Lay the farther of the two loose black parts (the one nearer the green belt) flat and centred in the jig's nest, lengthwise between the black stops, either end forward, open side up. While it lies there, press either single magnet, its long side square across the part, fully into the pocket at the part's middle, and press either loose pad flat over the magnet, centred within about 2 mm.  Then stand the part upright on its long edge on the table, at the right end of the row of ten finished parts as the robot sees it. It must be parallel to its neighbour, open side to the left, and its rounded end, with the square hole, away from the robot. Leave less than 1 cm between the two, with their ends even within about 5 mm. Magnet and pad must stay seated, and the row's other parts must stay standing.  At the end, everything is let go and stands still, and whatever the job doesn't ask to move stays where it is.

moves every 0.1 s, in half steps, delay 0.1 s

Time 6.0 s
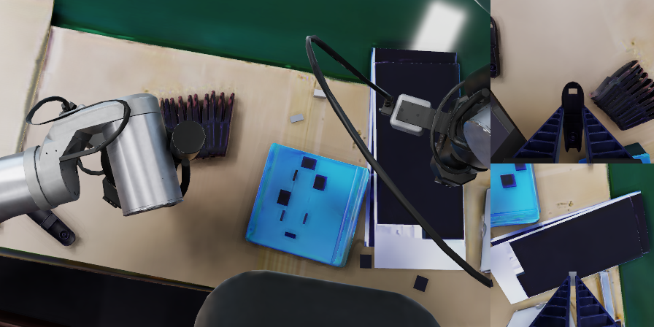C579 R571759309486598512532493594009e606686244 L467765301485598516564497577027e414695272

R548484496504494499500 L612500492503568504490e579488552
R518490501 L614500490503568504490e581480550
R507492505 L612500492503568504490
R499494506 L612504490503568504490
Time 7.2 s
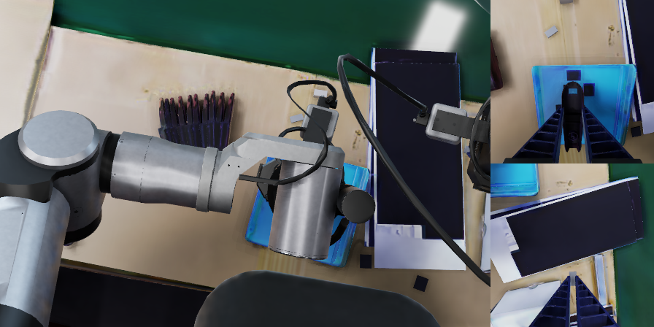C579 R580757307486598513528491596009e611682239 L521769297507596525596500472027e453691285

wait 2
L503514495
L509526494
L505524495
L500518500
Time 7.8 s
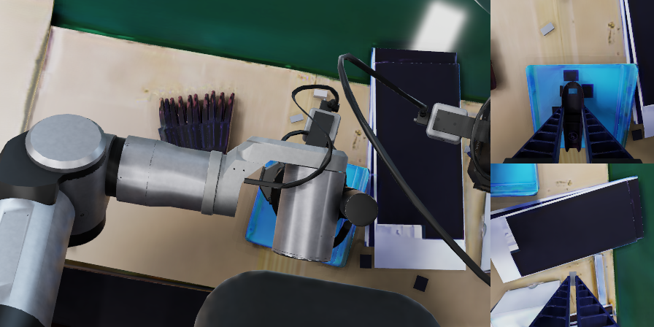C579 R580757308486598513528491596009e611682239 L522772296507597525596500472027e454692284

L500512500
L500508500
L500504500
hold
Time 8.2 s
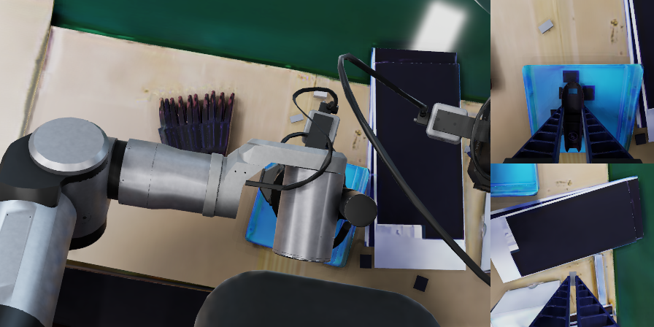C579 R580757308486598513528491596009e611682239 L522774296507597525596500473027e455693284

L500502498498500498514
L500502498498500498511
L500500500500500500507
hold
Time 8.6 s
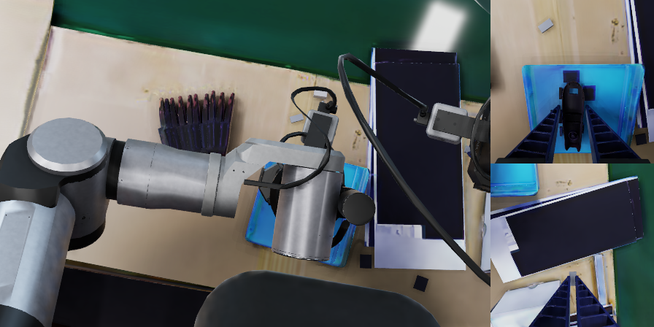C579 R580757308486598513528491596009e611682239 L522774296507597525596500473037e454693283

hold
hold
L492502503
L486504504
L488504504
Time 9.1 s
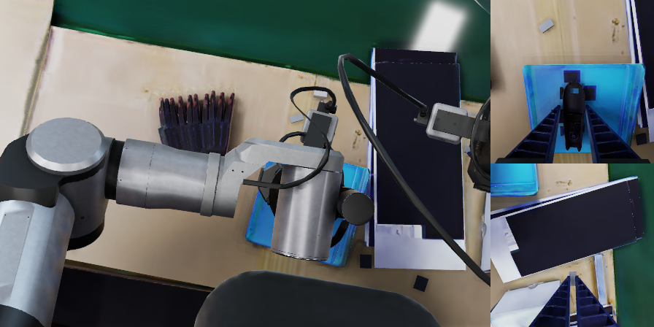C579 R580757308486598513528491596009e611682239 L521774296507597525596500473037e454693284

L492502501
L494500501
hold
L502492500
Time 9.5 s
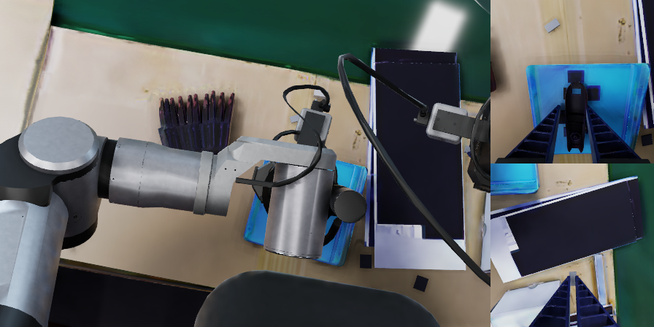C579 R580757308486598513528491596009e611682239 L520774297507597525596500473037e452693284

L504486497
L504464499
L502448500
R483502495e500494502 L476452504
